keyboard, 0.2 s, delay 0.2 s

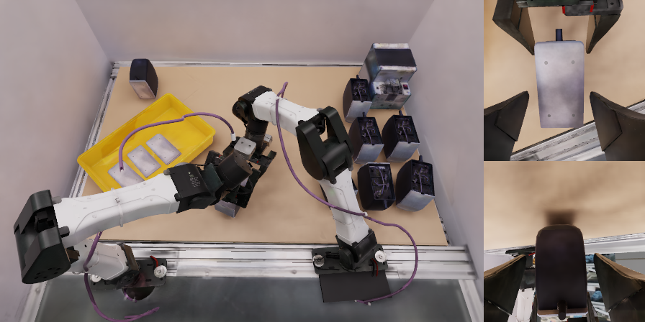R -7 781 371, -20 87 -45, 91 -1 -42, 88. L -36 711 307, 26 77 59, 90 2 -43, 79. Camera 842, -1 88 47, 100 1 0

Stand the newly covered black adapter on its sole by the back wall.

R> d13 r12 w13 i3 l3
